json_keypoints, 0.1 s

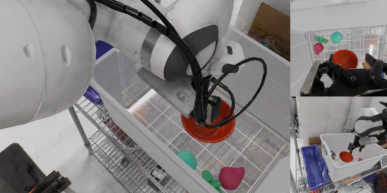R 674 -7 213, -8 -10 -99, 2 99 -10, 88. Camera 381 -173 829, 35 37 -86, 73 -69 0
{"arm": {"points": [684.1, 4.9, 332.4, 673.4, -60.5, 218.6, 675.5, 47.2, 208.0]}}

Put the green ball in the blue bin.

{"arm": {"points": [694.3, -6.0, 297.2, 672.6, -74.5, 186.9, 673.6, 32.9, 173.1]}}
